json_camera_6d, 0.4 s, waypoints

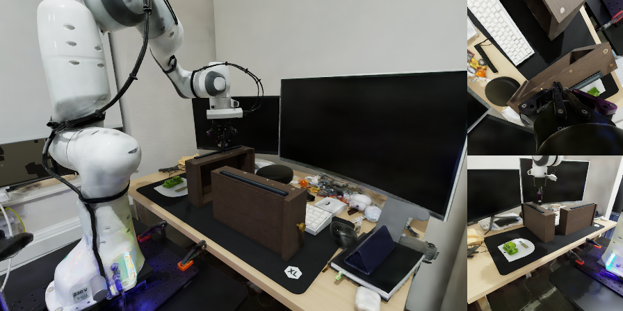R -45 -28 1006, 3 96 29, -99 6 -10, 6. Camera 488, -3 -96 -29
{"arm": {"position": [-0.045, -0.028, 1.006], "rotation": [0.116, 0.286, -0.951, -0.993, 0.064, -0.101], "gripper": 0.006}}

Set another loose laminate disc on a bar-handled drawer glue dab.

{"arm": {"position": [-0.014, -0.040, 1.024], "rotation": [0.062, 0.290, -0.955, -0.998, 0.050, -0.050], "gripper": 0.000}}
